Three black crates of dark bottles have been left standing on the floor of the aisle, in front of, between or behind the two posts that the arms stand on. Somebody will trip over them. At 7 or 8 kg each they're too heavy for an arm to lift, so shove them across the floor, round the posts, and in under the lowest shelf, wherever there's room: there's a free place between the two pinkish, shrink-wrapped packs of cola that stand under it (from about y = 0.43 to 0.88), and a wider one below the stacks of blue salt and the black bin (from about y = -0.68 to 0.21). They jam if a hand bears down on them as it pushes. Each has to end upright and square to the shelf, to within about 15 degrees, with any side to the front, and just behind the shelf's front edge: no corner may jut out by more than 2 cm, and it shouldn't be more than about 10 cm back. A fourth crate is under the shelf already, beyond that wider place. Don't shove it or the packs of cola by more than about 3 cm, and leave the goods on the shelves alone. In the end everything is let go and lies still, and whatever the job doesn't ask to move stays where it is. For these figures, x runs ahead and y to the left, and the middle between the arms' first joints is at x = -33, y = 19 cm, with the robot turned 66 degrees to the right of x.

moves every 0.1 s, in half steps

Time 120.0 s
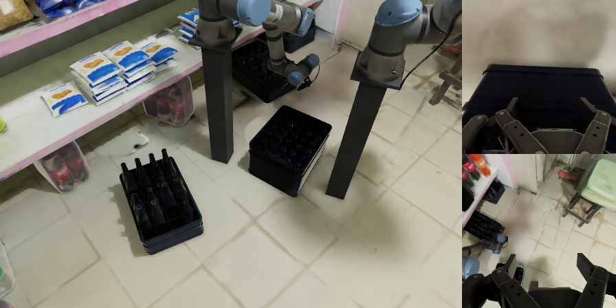C549 R671591593517590540593499463088 L573849691465584540424499435088

L486484526
L500500500500500500500
L500500500
L509504483
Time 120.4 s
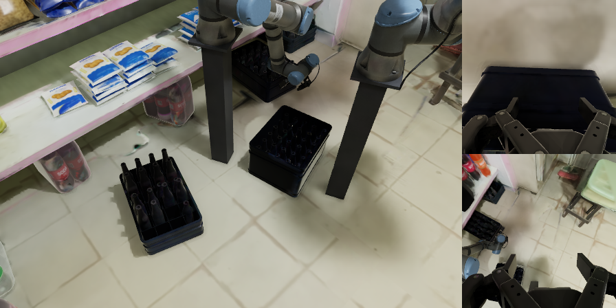C549 R671591593517590540593499463088 L573849690465585540424499435088

L512506486
L503502496
L497498506504500501500
L490492515
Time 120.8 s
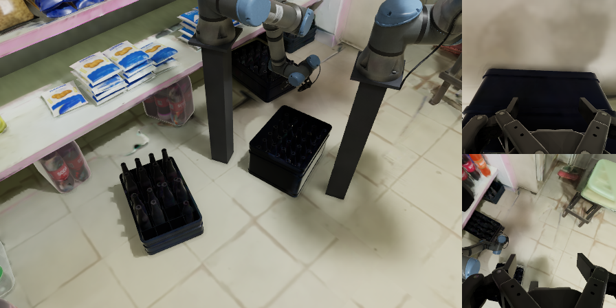C549 R671591593517590540593499463088 L574849690465584541424500435088

L489490517502498500500
L488490514
L491488517
L491488517
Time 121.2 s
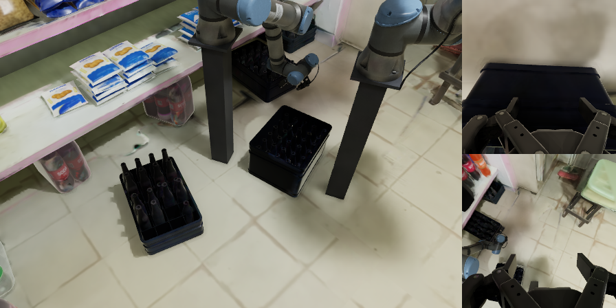C549 R671591593517590540593499463088 L572848691464584541424500434088

L491488519502498500500
L491488519
L488486522
L486484526
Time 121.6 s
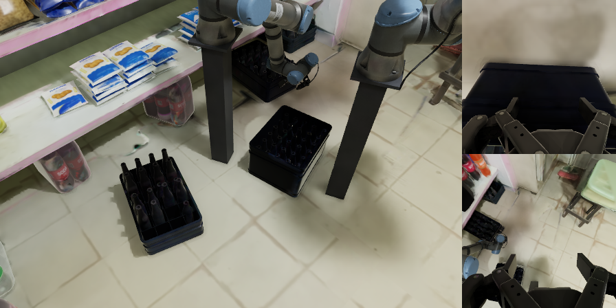C549 R671591593517590540593499463088 L572848691464584540424499434088

L500500500500500500500
L500500500
L503496507
L509500495
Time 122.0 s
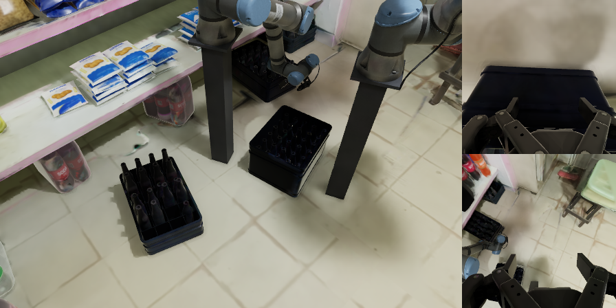C549 R671591593517590540593499463088 L572848690464584540424499434088

hold
L495498505
L492494511
L490492515
L491488519
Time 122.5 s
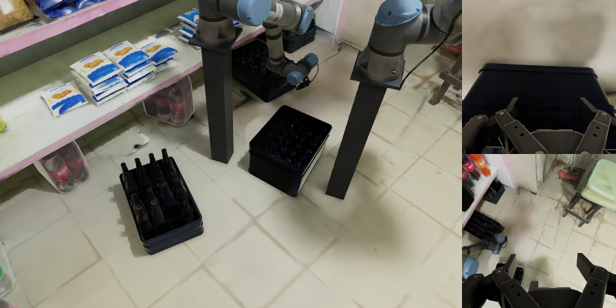C549 R671591593517590540593499463088 L571848691464584540424499435088

L491488517
L489486521502498500500
L486484526
L483482530504494501500
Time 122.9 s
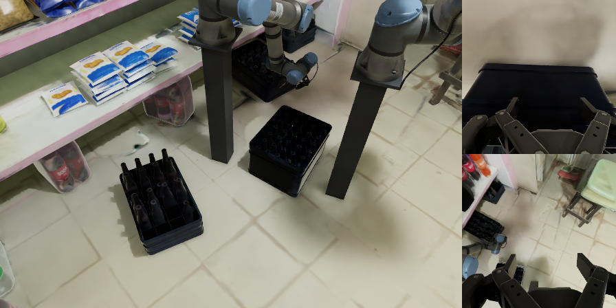C549 R671591593517590540593499463088 L571848691464585540424499435088

L500500500500500500500
L500500500
L515508480
L510506487
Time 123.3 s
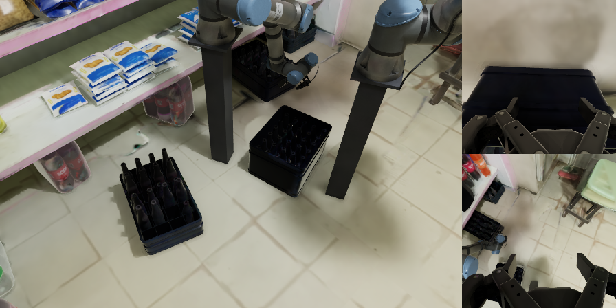C549 R671591593517590540593499463088 L571848690465585540424499435088

L503504494
hold
L507506505502500500500
L517514511
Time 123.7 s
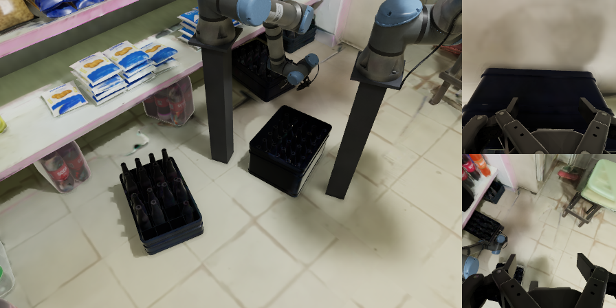C549 R671591593517590540593499463088 L572848690465585540424499435088

L522518514504500501500
L508510511
L496498512502498500500
L488492512
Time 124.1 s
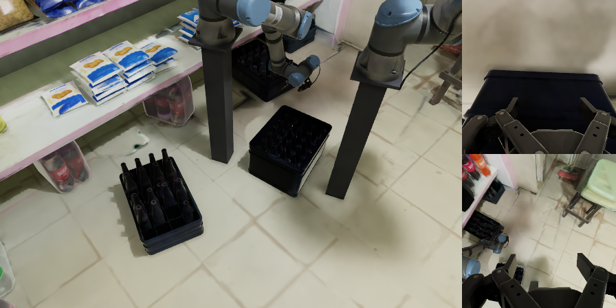C549 R671591593517590540593499463088 L573851692464584541424500434088

L491488519
L493488519500498500500
L491488519
L491488517
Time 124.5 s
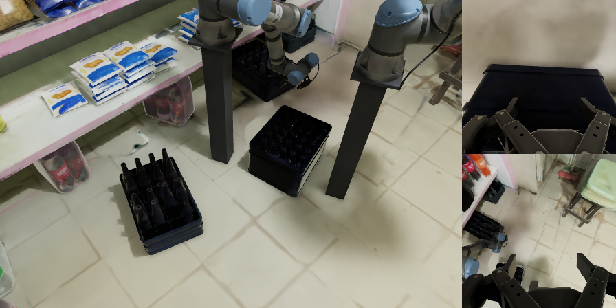C549 R671591593517590540593499463088 L572849694464584540425499434088

L489488521502498500500
L489488521
L486486524
L500500500500500500500
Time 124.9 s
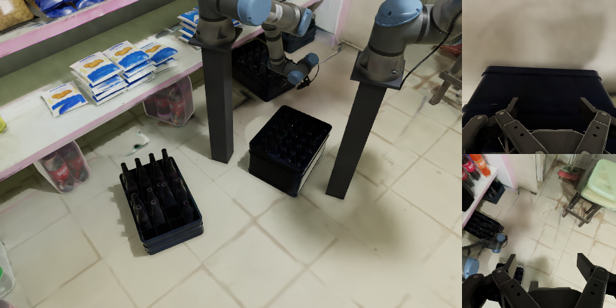C549 R671591593517590540593499463088 L571849694464584540425499434088

hold
L509500493
L507498497
L504498499
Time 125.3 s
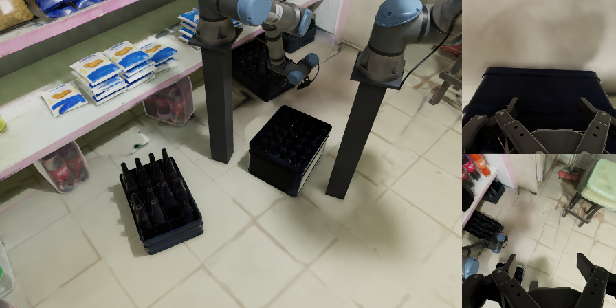C549 R671591593517590540593499463088 L572849693464584540425499434088

L495496505
L492494511502498498500
L490490515
L493488519
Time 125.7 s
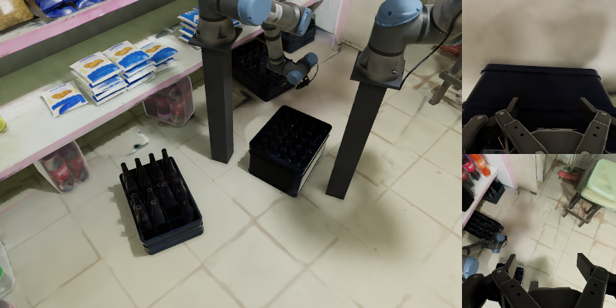C549 R671591593517590540593499463088 L571849694464584540425500434088

L491488519
L488486522
L485484528502496500500
L485484534504496501500
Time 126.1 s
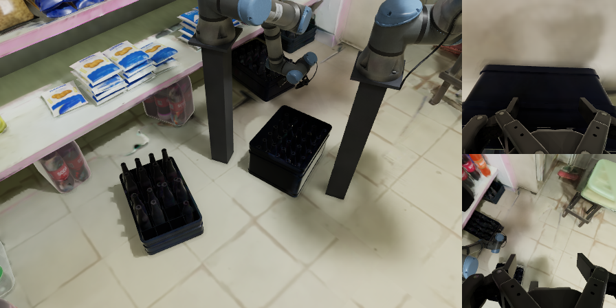C549 R671591593517590540593499463088 L570849694464585540425499434088

L500500500500500500500
hold
L511506483
L508504489
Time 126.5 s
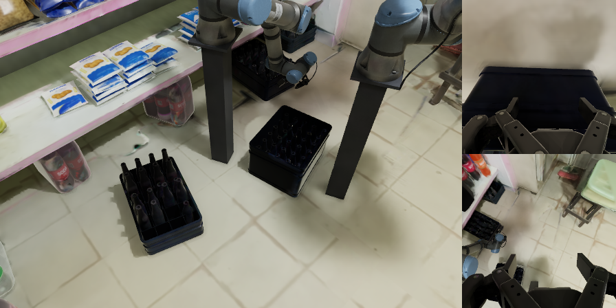C549 R671591593517590540593499463088 L570849693464585539425499434088

L505502491
L495498505502498500500
L492494511504498501500
L491490519
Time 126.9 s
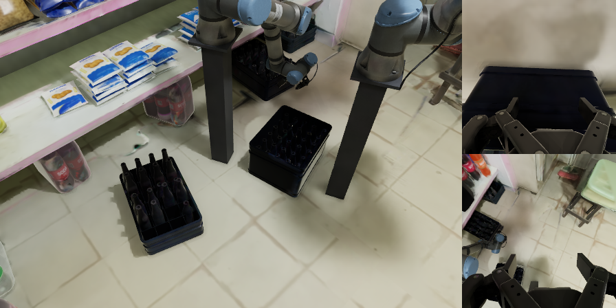C549 R671591593517590540593499463088 L570849694464584541425500434088

L490490515
L490490515500498500500
L493488519
L491486521
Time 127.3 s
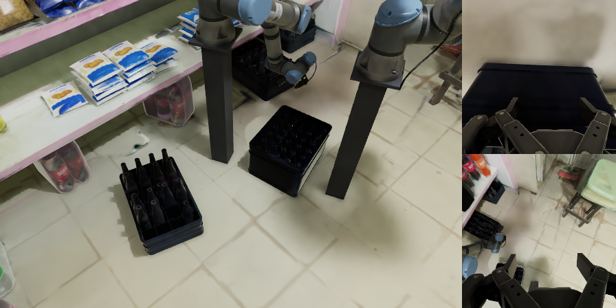C549 R671591593517590540593499463088 L569848695464584540425499434088

L488484526502496500500
L500500500500500500500
L500500500
L510506485
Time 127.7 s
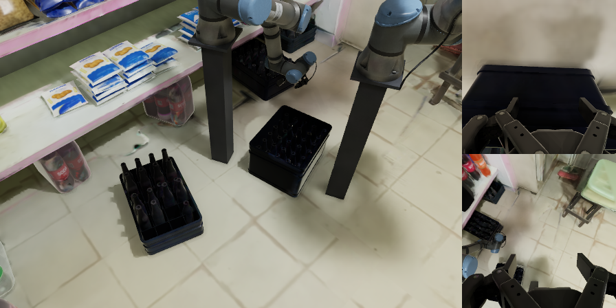C549 R671591593517590540593499463088 L569848694464584539425499433088

L507504493
L505504495
L509506505502500500500
L516512513
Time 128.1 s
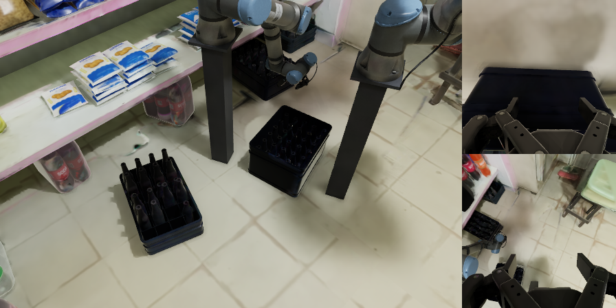C549 R671591593517590540593499463088 L570849694464584540425500434088

L524514516
L510506514502498500500
L498498512
L488492512
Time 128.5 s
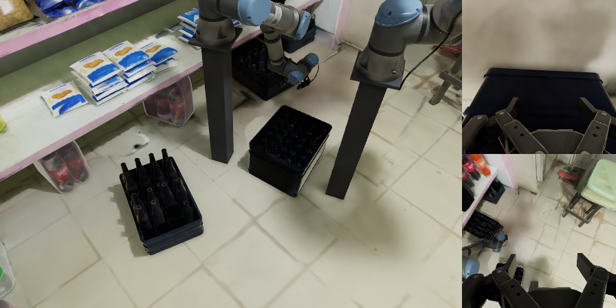C549 R671591593517590540593499463088 L572850696463584541426500433088

L489490517
L493488519
L493488519500498500500
L491488519
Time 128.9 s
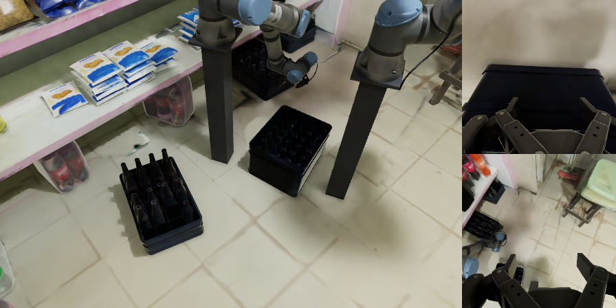C549 R671591593517590540593499463088 L571850697464584540425499433088

L486486524
L486486524
L500500500500500500500
L500500500
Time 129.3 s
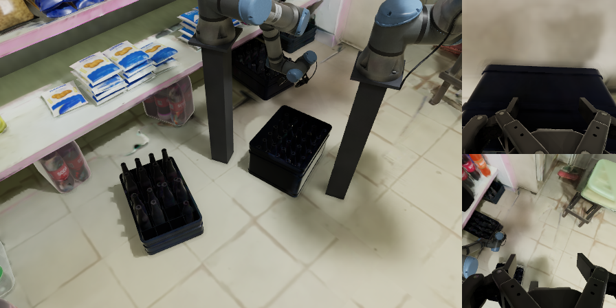C549 R671591593517590540593499463088 L570849698464584540426499433088

L508504489
L505502491
hold
L497498504
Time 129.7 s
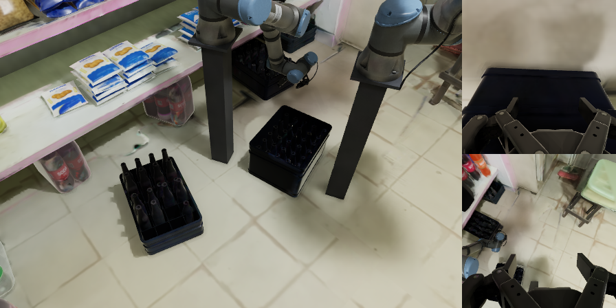C549 R671591593517590540593499463088 L571850696463584540425499433088

L494492513502498500500
L489490517
L489488519
L491488517
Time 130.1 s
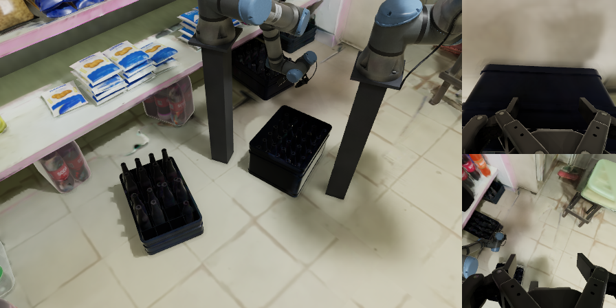C549 R671591593517590540593499463088 L570849697463584540426499433088

L488486522
L486484526502496500500
L483482530504494501500
L500500500500500500500
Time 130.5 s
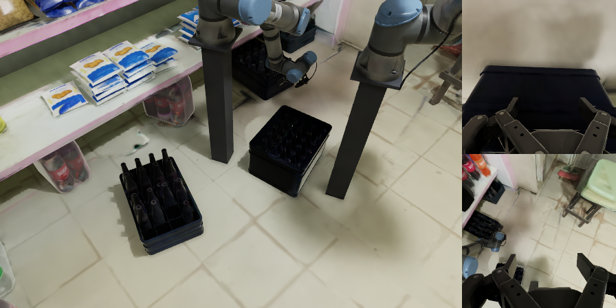C549 R671591593517590540593499463088 L569849697463584539426499433088

L500500500
L515506484
L509502491
L505502495
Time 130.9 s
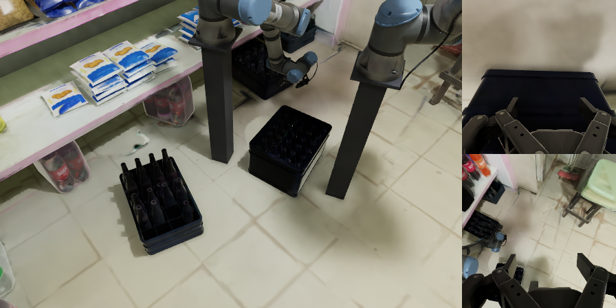C549 R671591593517590540593499463088 L570850696463584539425498434088

L495498505502498498500
L492494511504498499500
L490492515
L490490515
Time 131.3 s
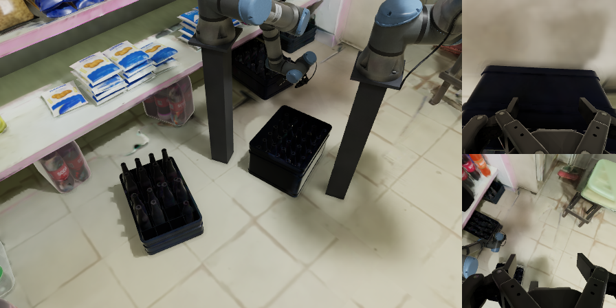C549 R671591593517590540593499463088 L569849697463584540426500433088

L489490517
L491488519500498500500
L491488519
L488486522
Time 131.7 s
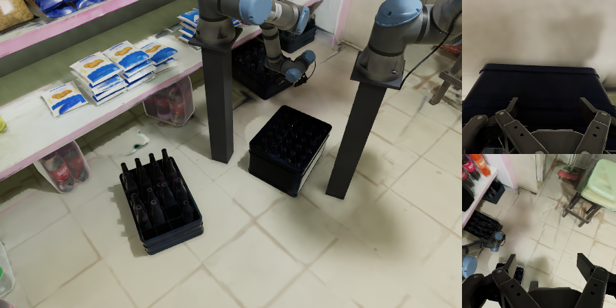C549 R671591593517590540593499463088 L568848698464584539426499433088

L488484524
L485484528504496501500
L500500500500500500500
L500500500
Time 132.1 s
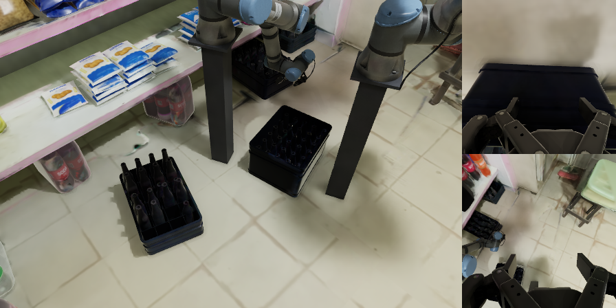C549 R671591593517590540593499463088 L568848699463584539426499433088

L507502491
L505498495
L504496503
L502496502
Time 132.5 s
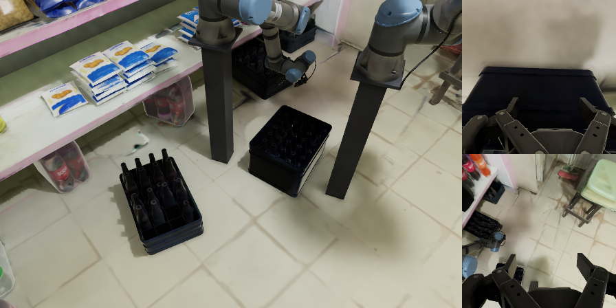C549 R671591593517590540593499463088 L568849697463584539426499433088

L499494508502498498500
L494492513504498499500
L491490519
L489490519
